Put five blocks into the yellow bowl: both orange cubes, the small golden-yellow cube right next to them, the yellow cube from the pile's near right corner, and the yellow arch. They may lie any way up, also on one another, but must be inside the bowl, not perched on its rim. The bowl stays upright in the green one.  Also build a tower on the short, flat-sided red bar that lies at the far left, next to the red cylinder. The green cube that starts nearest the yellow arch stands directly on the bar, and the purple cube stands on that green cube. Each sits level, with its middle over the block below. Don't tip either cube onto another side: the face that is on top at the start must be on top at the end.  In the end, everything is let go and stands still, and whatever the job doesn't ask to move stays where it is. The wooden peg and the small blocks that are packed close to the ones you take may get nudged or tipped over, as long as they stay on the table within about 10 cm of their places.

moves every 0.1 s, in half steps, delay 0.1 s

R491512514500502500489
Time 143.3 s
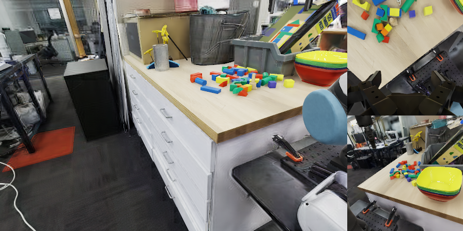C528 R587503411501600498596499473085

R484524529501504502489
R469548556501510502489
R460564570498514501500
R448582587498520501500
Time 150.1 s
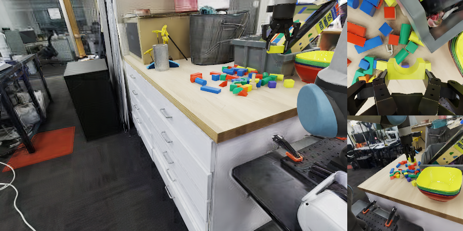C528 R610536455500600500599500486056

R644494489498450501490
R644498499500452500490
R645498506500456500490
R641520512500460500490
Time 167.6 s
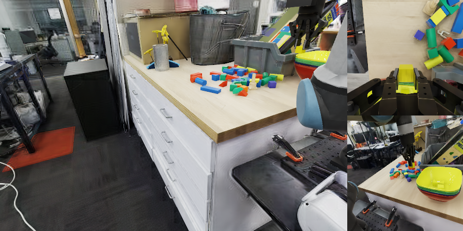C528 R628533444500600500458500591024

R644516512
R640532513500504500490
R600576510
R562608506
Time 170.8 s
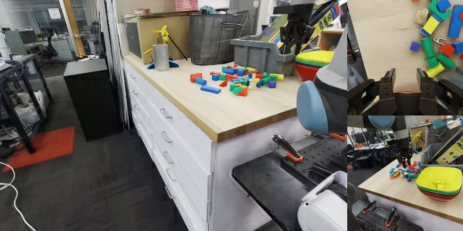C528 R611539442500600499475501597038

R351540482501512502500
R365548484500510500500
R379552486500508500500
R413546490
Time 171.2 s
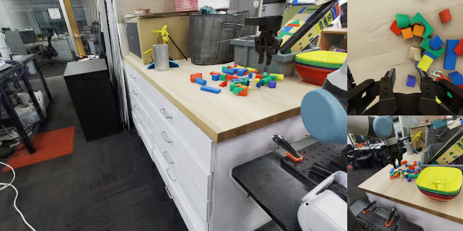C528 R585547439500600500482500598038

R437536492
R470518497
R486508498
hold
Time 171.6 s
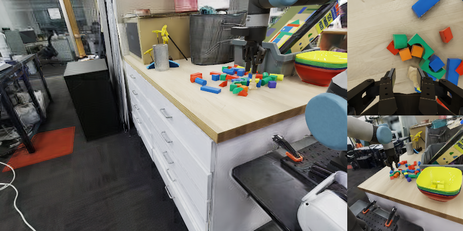C528 R575552438500600500483500599038

hold
R500516500
R499532498500502500500
R499556498
R500566500500504500500
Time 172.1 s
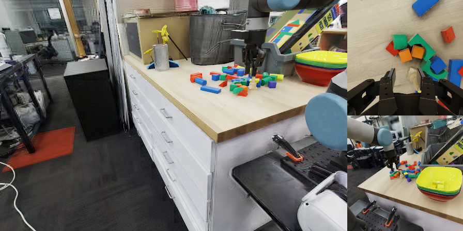C528 R575556437500600500484500599038

R500560500
R500544500
R500530500
R500526500
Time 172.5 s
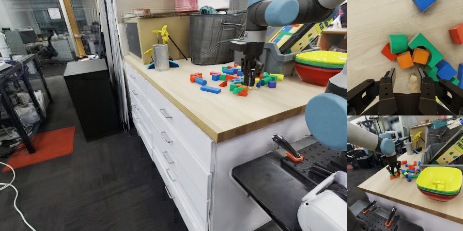C528 R575566437500600500485500599038

R492516499500460500500
R482508499500420500500
R483500498500432500500
R491498502500472500500
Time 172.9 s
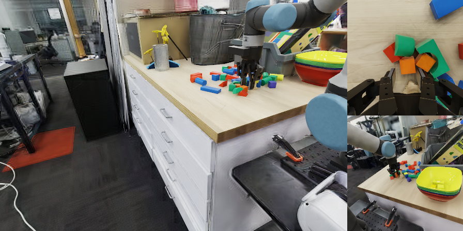C528 R573569437500600500457500590038

R498498501500500500463
R498498501500500500463
R498498501500500500464
R498498501500500500477
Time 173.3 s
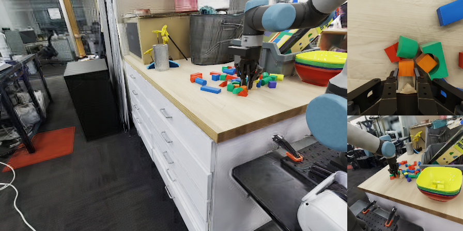C528 R573569437500600500452500588023

R498498501500500500477
R500500500500500500477
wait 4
R501482502
R501464502
R501430502
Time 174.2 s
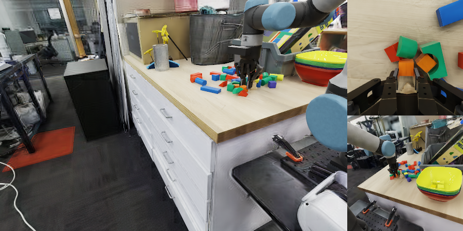C528 R573567437500600500452500588023

R500410500
R501414502
R501432502
R501464502
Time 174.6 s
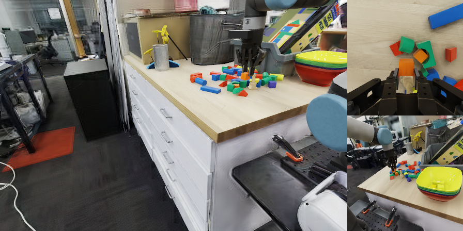C528 R573553437500600500452500588023

R500482500
hold
hold
R517484502
R532468506
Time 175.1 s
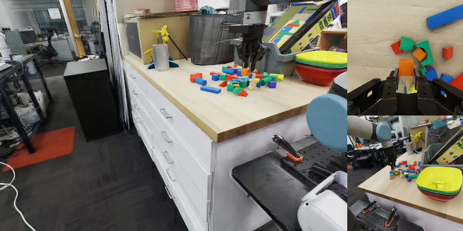C528 R573550437500600500452500588023

R567448510
R591440512500502500490
R621442514500504500490
R632452516500506500490
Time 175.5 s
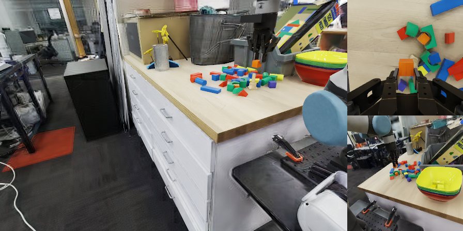C528 R586541439500600500453500588023

R643464518501506502490
R646468518501506502490
R646476518502506499490
R646478518502506499490
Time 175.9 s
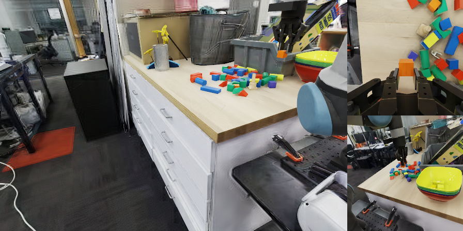C528 R611535442499600500456500590023

R648486517500506500490
R649488518500506500490
R648500517500506500490
R648506517500506500490
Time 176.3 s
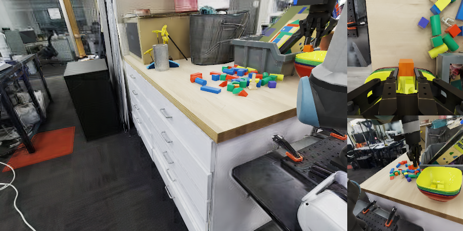C528 R638532445500600500459500591024

R625544514
R602574513
R555588506
R527580502
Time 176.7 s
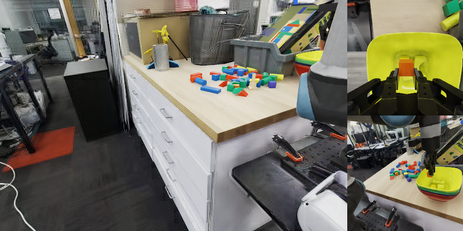C528 R660541448500600500461500592023

R502560499
R502548499
R500524497
R500514497
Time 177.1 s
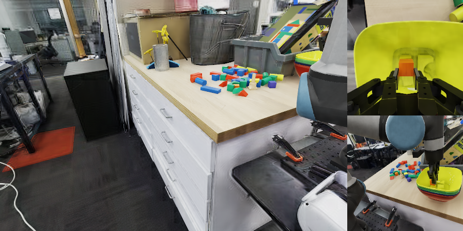C528 R661551448500600500461500592024

R500504497
hold
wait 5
R500500500500500500519
R500500500500500500519
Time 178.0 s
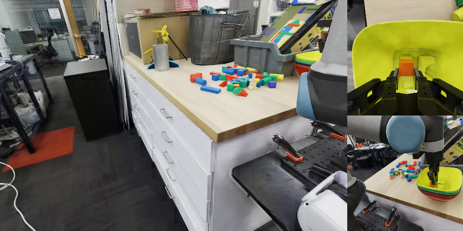C528 R661552448500600500461500592024

R500478500500500500519
R500456500500500500511
R482420499500504500500
R462402499502508499500
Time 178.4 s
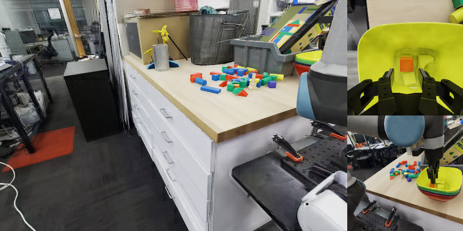C528 R661547447499600500461500592042

R411420494502518499490
R373454490502526499490
R345486486500534500490
R345496486500538500500
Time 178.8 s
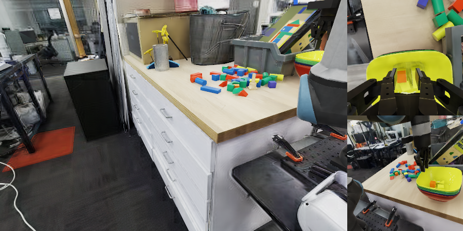C528 R644536446500600500473500596032

R344508485500542500500
R344514485500544500500
R346522485502544499500
R348528487502544499500
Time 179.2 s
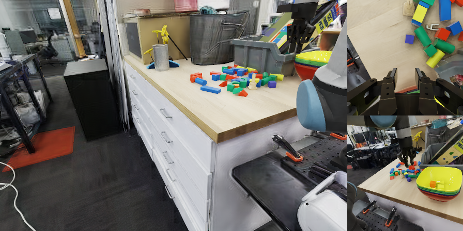C528 R616538444500600500500500600031

R349534486500542500500
R349538486500538500500
R362546486500530500500
R376552488500524500500
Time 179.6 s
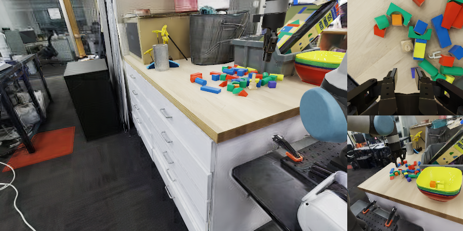C528 R588544441500600500526500597031

R412546489500512500500
R437536492
R469518496
R486508498
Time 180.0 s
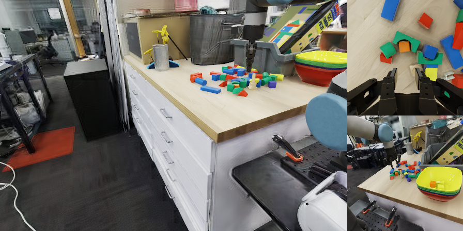C528 R573552440500600500534500594031

hold
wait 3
R496518501500496500500
R494536502500490500500
R494556502500488500500
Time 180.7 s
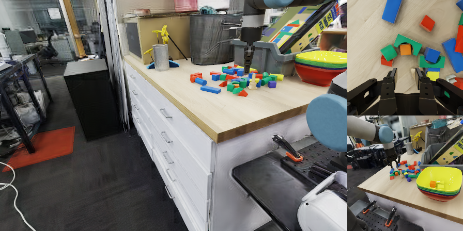C528 R572554440500600500532500595031

R496560501500490500500
R497550500
R500536500
R500524500
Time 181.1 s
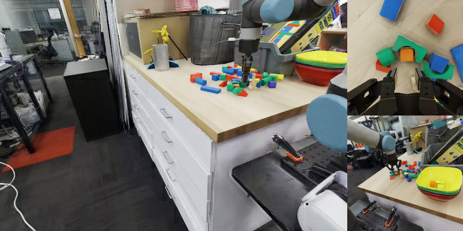C528 R571563440500600501527499596031

R500524500
R500522500
R500522500
R492514503
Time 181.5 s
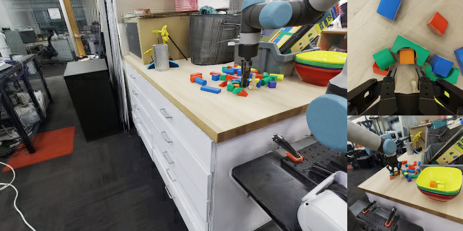C528 R571567440500600501527499596031

R484506505
R478502507
R476500508
R485500506
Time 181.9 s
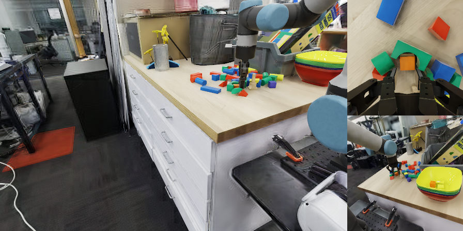C528 R568569440500600500527500596031

R492500506
R498500504500500500469
R498500504500500500469
R500498503500500500470
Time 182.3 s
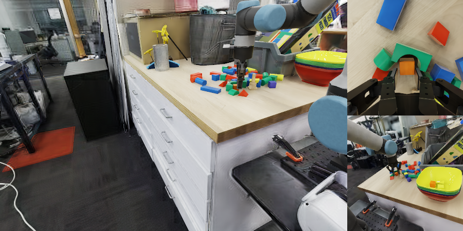C528 R567569441500600500527500596027

R500498503500500500477
R500498503500500500477
R498500501500500500477
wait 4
R500482500
R500464500
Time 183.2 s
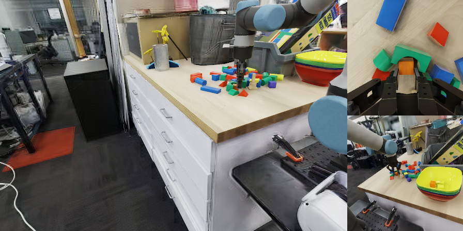C528 R567569441500600500527500596023

R501430502
R501410502
R500414500
R500432500
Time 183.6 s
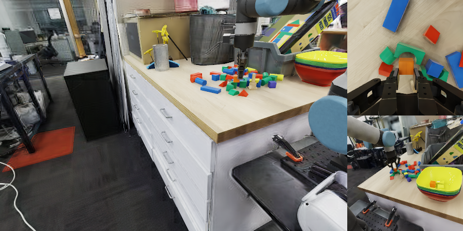C528 R567557441500600500527500596023

R500464500
R501482502
hold
hold
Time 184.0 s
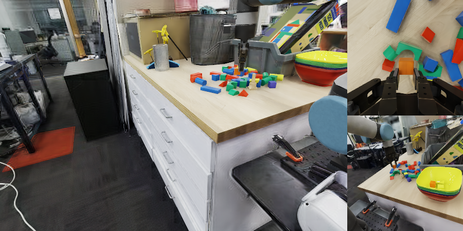C528 R567550441500600500527500596023

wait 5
R517484502
R532470503
R568450507500494500490
R590442510500488500490
R621446514500480500490
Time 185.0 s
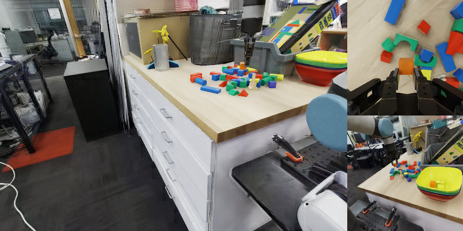C528 R575544442500600500525500597024

R632456516500476500490
R642468516500470500490
R642472516500468500490
R645478516500466500490
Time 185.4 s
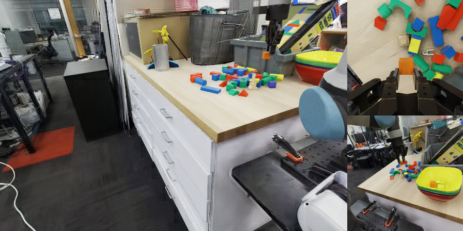C528 R599536445500600500509500600023

R645480516498466501490
R645484516498464501490
R645488516500464500490
R645494516500466500490
